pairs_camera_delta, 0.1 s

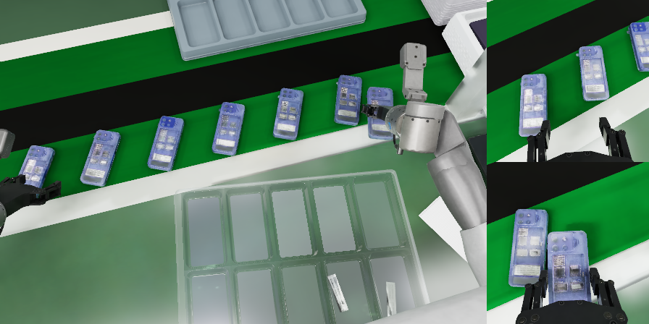R 305 -115 961, 6 -23 97, 99 10 -4, 55. L -387 40 828, 11 -27 95, 98 16 -7, 65. Camera 886, 0 -41 -91

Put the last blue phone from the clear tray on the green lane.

R: position x=+47 y=-49 z=+20 rotation rx=+0.4 ry=+1.1 rz=+2.7 grip=-11 | L: position x=+0 y=+0 z=+0 grip=+1
